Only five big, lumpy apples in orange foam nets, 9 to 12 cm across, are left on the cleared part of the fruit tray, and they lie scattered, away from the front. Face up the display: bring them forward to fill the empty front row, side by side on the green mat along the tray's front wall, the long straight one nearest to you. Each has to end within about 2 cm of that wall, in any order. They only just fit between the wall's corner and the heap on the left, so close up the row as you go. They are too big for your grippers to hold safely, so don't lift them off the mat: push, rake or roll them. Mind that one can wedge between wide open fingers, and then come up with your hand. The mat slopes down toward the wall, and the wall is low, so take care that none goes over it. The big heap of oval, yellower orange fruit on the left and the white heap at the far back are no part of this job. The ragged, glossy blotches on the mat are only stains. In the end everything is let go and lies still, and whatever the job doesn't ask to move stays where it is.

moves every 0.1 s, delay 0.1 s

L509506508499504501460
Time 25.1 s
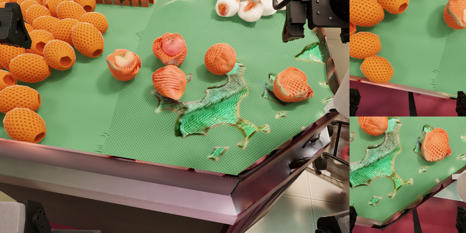C552 R560563342500587549600502495094 L424566347502589545600499497094

L517512515498509503460
L526519523498513504460
L528523528498515505477
L526522529498515505488
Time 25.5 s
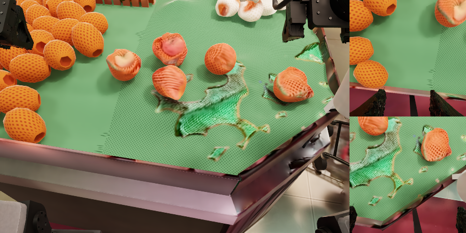C552 R560563342500587549600502495094 L431569351506590543599500487039

L525521530499515506500
L526521530500516506500
L526520529500517506500
L527521529500517505500
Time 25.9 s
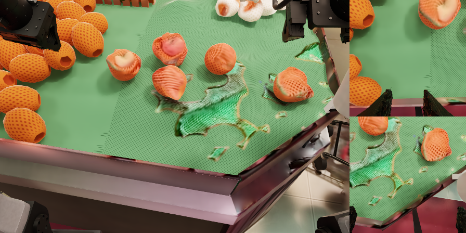C552 R560563342500587549600502495094 L440576359508592539596503472032

L528522530500518505500
L528520529501518505500
L529518530502518505500
L530515532503518504500
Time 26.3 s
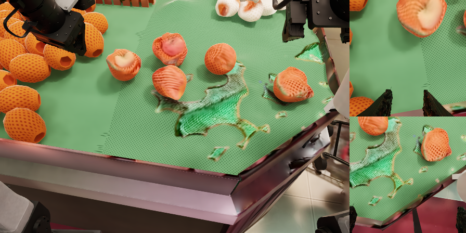C552 R560563342500587549600502495094 L449585366511594533590505456032

L529512532504518504500
L530511533504519503500
L532512533504519503500
L532512532504519503500
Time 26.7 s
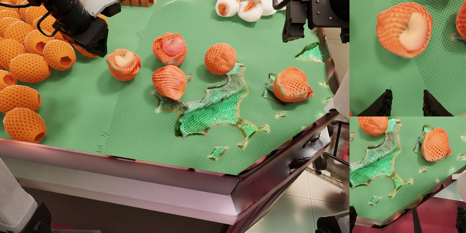C552 R560563342500587549600502495094 L457592375513594530581508442032

L533513531503520503500
L533513531503520502500
L533512531502520502500
L534513528502520501500
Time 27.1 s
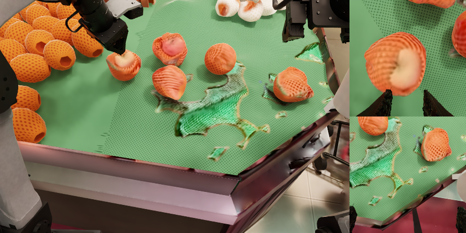C552 R560563342500587549600502495094 L466598384515595529569511429032

L533512524501519500500
L530511517499517500500
L526509512499515500500
L519507504497512500500
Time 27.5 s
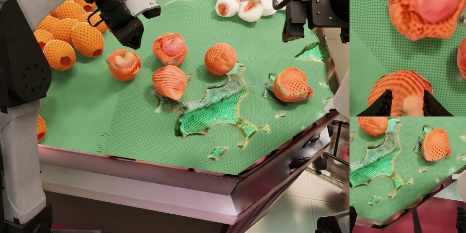C552 R560563342500587549600502495094 L474601395517594531558515420032

L516508499496511500500
L515507498495510500500
L515508497495509500500
L515509496495508500500
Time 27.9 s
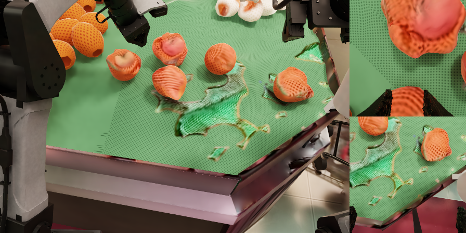C552 R560563342500587549600502495094 L478602398519593531552517416032

L514509494495508500500
L513509495495508499500
L513508496495507499500
L512508495495507499500
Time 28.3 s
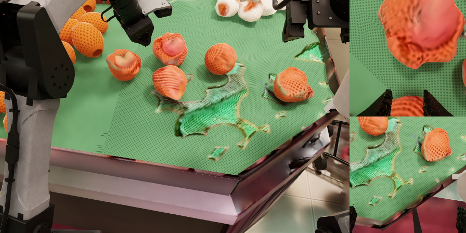C552 R560563342500587549600502495094 L480603400519593530548517414032

L510508493494506500500
L509507490494505500500
L507506490494504499500
L507507489494504499500
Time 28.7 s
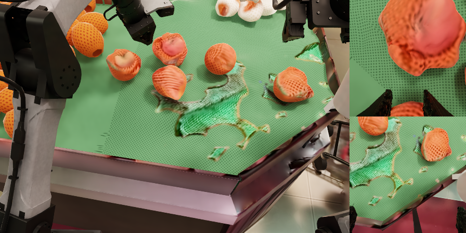C552 R560563342500587549600502495094 L481604402520593529546518413032

L507506490495504499500
L507506491495504499500
L506505492496503499500
L504504494497502500500
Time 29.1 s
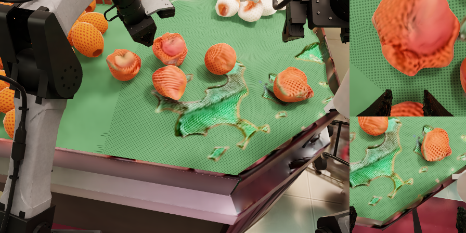C552 R560563342500587549600502495094 L482604400521594527544515412032

L502502496
L500501498
hold
hold
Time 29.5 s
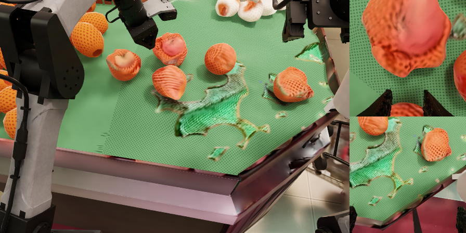C552 R560563342500587549600502495094 L483605399521595524543513411032

hold
L499514502499500500500
L499528503497500501500
L499540503495500502500
L500543506496500502500
L495537506497500501500
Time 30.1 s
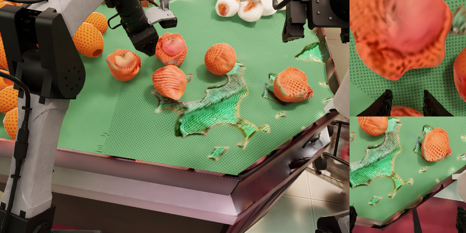C552 R560563342500587549600502495094 L483612398520596519542509410032

L489528504
L481514502
L476502500
L467488497504498499500
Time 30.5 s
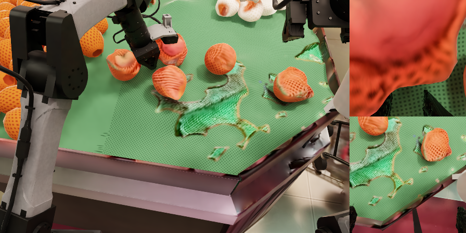C552 R560563342500587549600502495094 L483622396519597514540505408032

L457484492503497500500
L449480488501496502500
L444479482500496503500
L453486483498496504500
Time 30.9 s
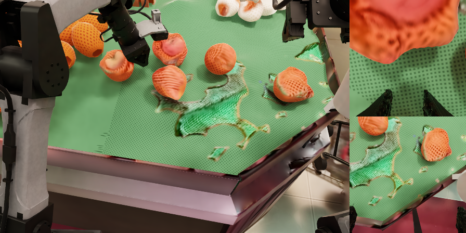C552 R560563342500587549600502495094 L475617395523596518540508409032

L455487479498498504500
L455487476497498503500
L457487475497498503500
L450490475497497503500
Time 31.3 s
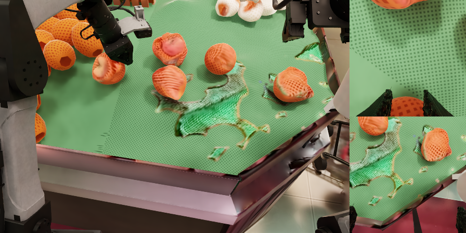C552 R560563342500587549600502495094 L465613392522596519540509409032

L449492473497498503500
L455494476499499503500
L454492477500500504500
L450498476500499504500
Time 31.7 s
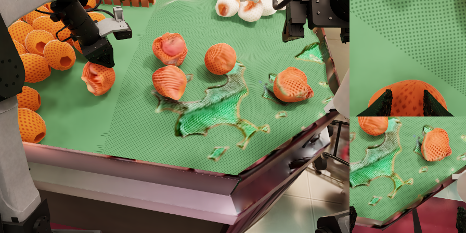C552 R560563342500587549600502495094 L454611387524596517541506409032

L453502478499499505500
L449508478499498506500
L450513480499499506500
L456515482499499507500
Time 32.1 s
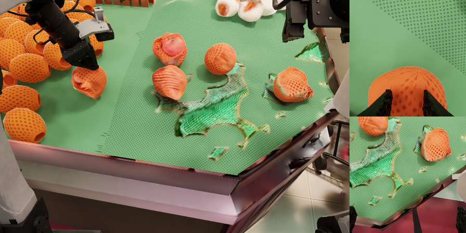C552 R560563342500587549600502495094 L445609381527595518541505409032

L462503489499498508500
L471493493498498509500
L478482494498498509500
L481473495498498508500
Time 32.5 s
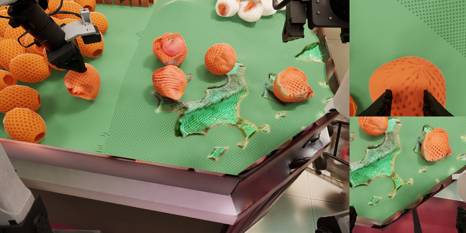C552 R560563342500587549600502495094 L439607379525595518541507409032

L486479494498498505500
L488491491496498503500
L489502489495498503500
L489503491496498503500
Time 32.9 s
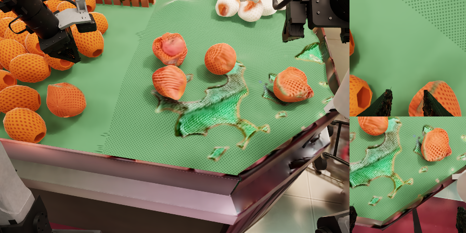C552 R560563342500587549600502495094 L437600380522595519540509409032

L489501494497498503500
L489501495498498503500
L491500496499498502500
L494500498
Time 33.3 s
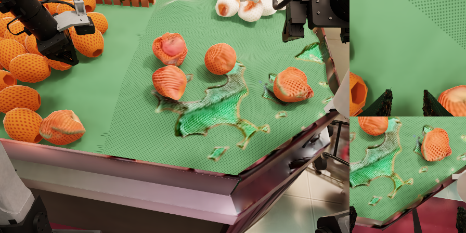C552 R560563342500587549600502495094 L436601379521596517541507409032

L497499499
hold
hold
hold
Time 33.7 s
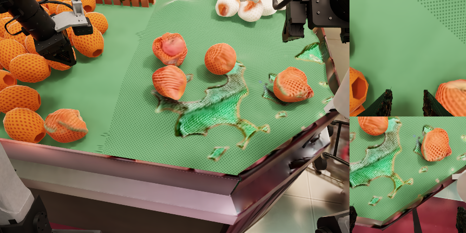C552 R560563342500587549600502495094 L434601378520597517542507409032

hold
L504512491498499502500
L508524484496499504500
L508522485497499504500
L510519490500498505500
L513517494504498506500
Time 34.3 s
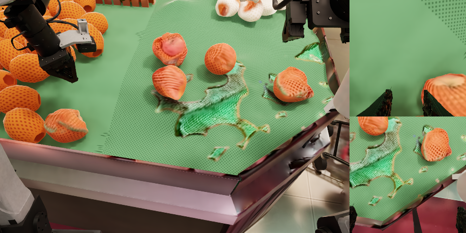C552 R560563342500587549600502495094 L434610371517598506541499409032

L515524490502498507500
L512516496503498505500
L511517498504497506500
L511520496504496506500
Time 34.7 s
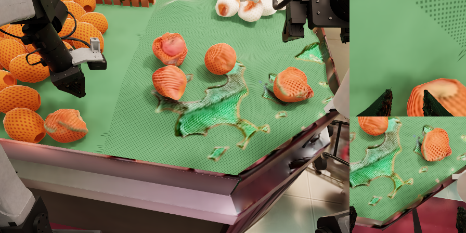C552 R560563342500587549600502495094 L438619366512599502541497409032

L514527489502497507500
L516526486502497507500
L516523486503496507500
L511514487504496506500
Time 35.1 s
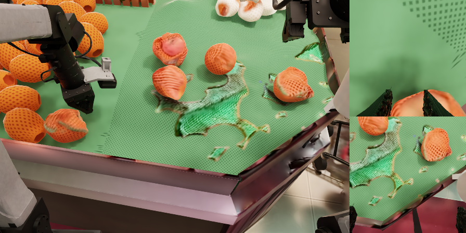C552 R560563342500587549600502495094 L441629359505600495541494409032

L505507488505496505500
L494498492506496504500
L486494494506497502500
L479488494506498501500
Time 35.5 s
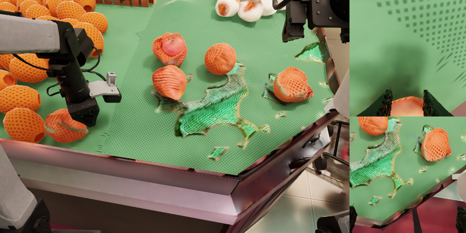C552 R560563342500587549600502495094 L442633353501600493543493410032

L473486491505498501500
L473486490504499502500
L475489488502501503500
L479494486499502504500
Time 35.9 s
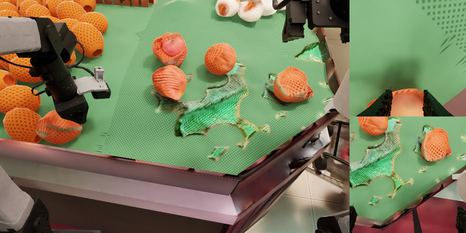C552 R560563342500587549600502495094 L437628352504600500545499411032

L482497484497502504500
L496492489497501504500
L509485495496501504500
L509486496497501504500
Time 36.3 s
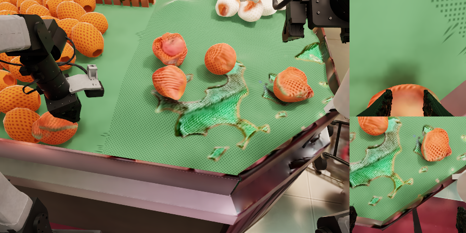C552 R560563342500587549600502495094 L434626352504600502545500411032

L507488499498500503500
L504495496498498502500
L503497496498498501500
L503497499
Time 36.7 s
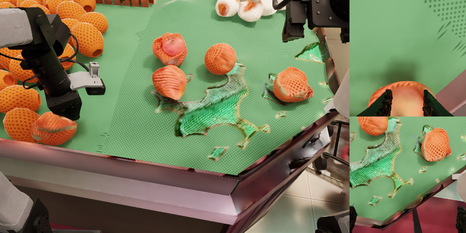C552 R560563342500587549600502495094 L435623351501600499543499410032

L504497500
L503497501
L502498500
L501500500
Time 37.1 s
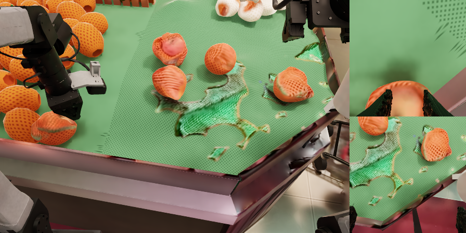C552 R560563342500587549600502495094 L436622351501600499544499410032

hold
hold
hold
hold
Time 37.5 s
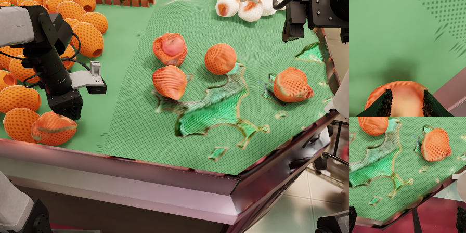C552 R560563342500587549600502495094 L436622351500600499545499411032

L506488502501503500500
L512476503502505499500
L528463507503508498500
L540456507502511496500
L545462505501510496500
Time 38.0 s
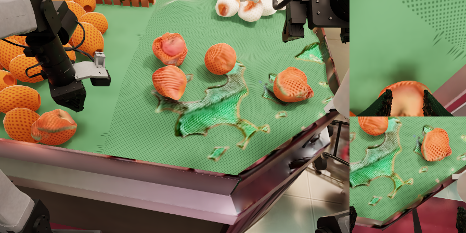C552 R560563342500587549600502495094 L441615354500600502539502408032

L543474502499508496500
L540486499496507496500
L528496497495504496500
L530497500497504496500
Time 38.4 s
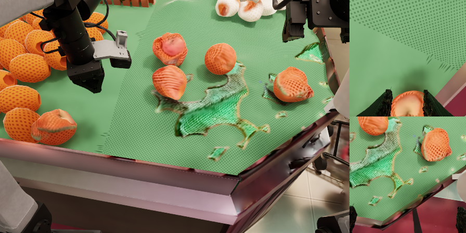C552 R560563342500587549600502495094 L455604357502600506528506404032

L534495503498504495500
L543493507499506495500
L533496505499504495500
L533499504499504496500
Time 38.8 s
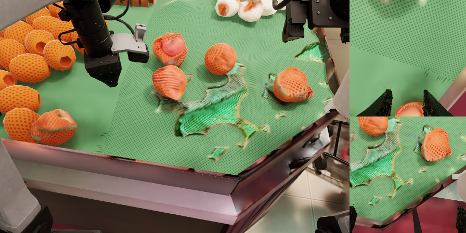C552 R560563342500587549600502495094 L465601359504600507521506403032

L535500505499505496500
L544499509500507495500
L534501506499505496500
L533503505499504496500
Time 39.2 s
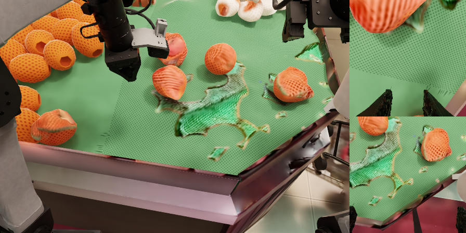C552 R560563342500587549600502495094 L477600362506599509515508401032

L535503506499505496500
L544503509500506496500
L535504506499505496500
L534507506499505496500
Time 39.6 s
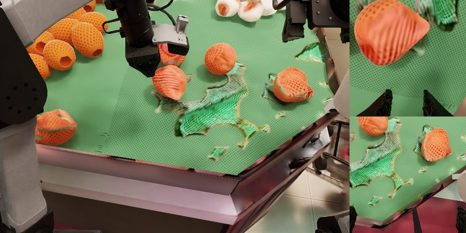C552 R560563342500587549600502495094 L488599365509599510509510401032

L535508507499505497500
L543509510500507496500
L535510506500506497500
L532513505499505497500
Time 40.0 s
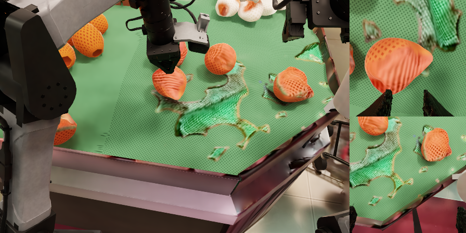C552 R560563342500587549600502495094 L499600367511599512502512401032

L531514507499505497500
L534514510501505496500
L532516507500506497500
L522512504499504498500
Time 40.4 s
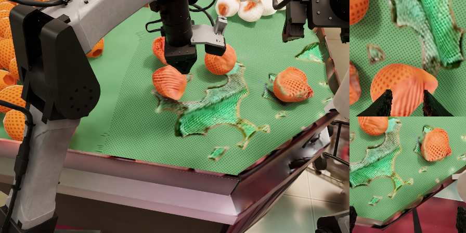C552 R560563342500587549600502495094 L508603370513598513497513401032

L518511505500504497500
L513512504499504498500
L513514504499504498500
L515516504499504498500
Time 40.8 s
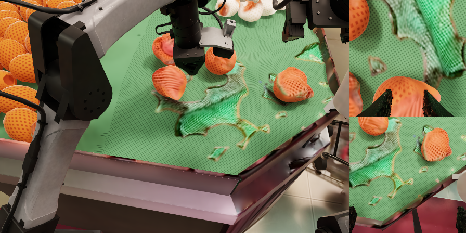C552 R560563342500587549600502495094 L512605371514598513495514401032

L515515503499504498500
L515513504500504497500
L515511506501504496500
L515511507501505496500
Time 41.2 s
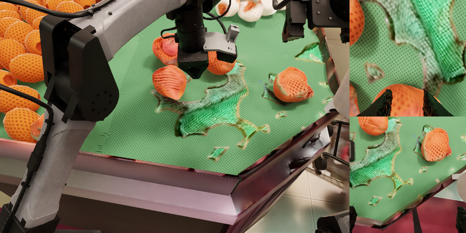C552 R560563342500587549600502495094 L514608371513598512494513401032

L514511507501504496500
L514510506501504496500
L513507506501504496500
L513506506502504496500
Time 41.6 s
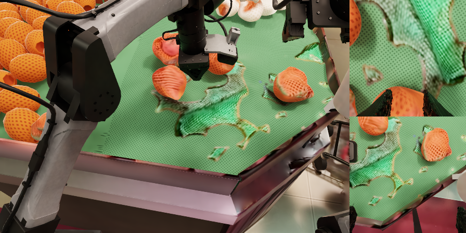C552 R560563342500587549600502495094 L515609370512599511493512401032

L512506507502504496500
L511506506501504496500
L510506505501503496500
L508505504500502497500
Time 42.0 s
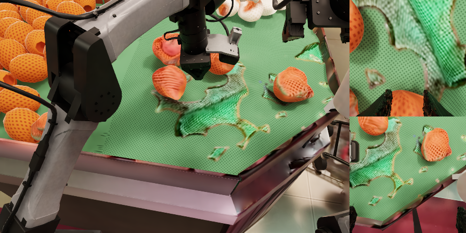C552 R560563342500587549600502495094 L516610371514598512492513401032

L504502503
L501502501
hold
hold
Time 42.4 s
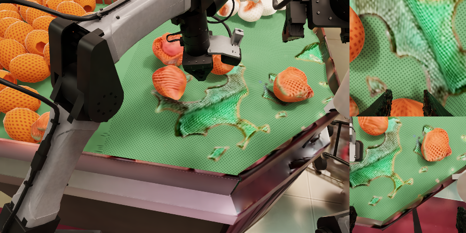C552 R560563342500587549600502495094 L518611372517598512490514401032

hold
L498499500
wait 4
L499514500499500502500
L499529500497500504500
L498541501496500505500
L498546502495500505500
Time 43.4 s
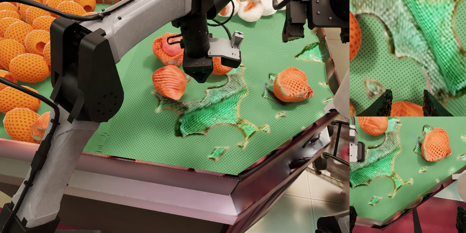C552 R560563342500587549600502495094 L518614372516598510490512401032

L491539504496501504500
L485529505498501503500
L477512505
L471498508
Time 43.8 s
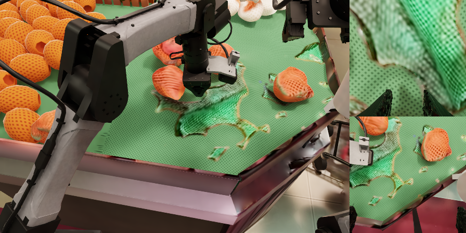C552 R560563342500587549600502495094 L516627371511599504488506401032

L467479510503500498500
L461465508503499498500
L456456509504499498500
L452453506503500499500
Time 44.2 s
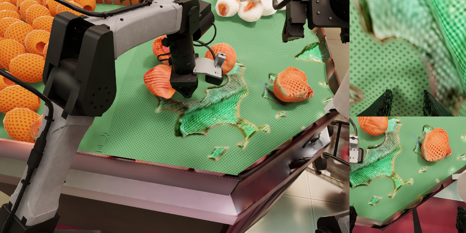C552 R560563342500587549600502495094 L508627373512599504489505401032

L448456503
L443462500
L447471496500501505500
L443478496499500506500
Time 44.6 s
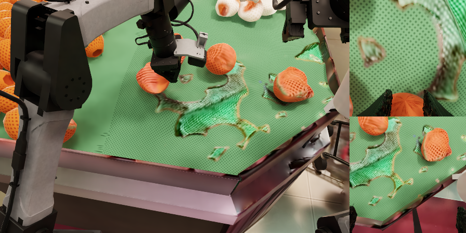C552 R560563342500587549600502495094 L498616377518598507489509401032

L440482497499500507500
L441485497499500507500
L437488498499499507500
L437492496499500507500
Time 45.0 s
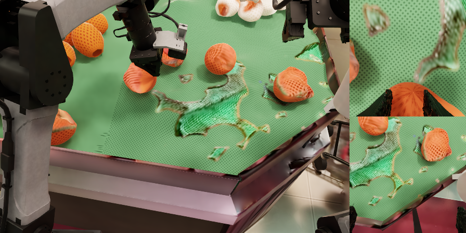C552 R560563342500587549600502495094 L486612379519598506489509401032

L445492495499501507500
L446492496500502506500
L451492495501502505500
L462491492500502504500
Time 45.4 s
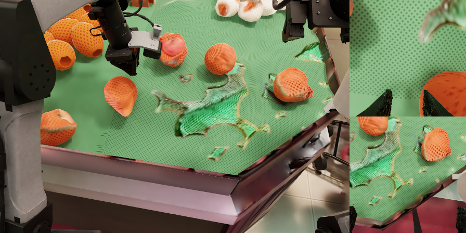C552 R560563342500587549600502495094 L471614381515599505490507401032

L475476493502502503500
L487461494503502502500
L492450492503502502500
L493444492504501502500
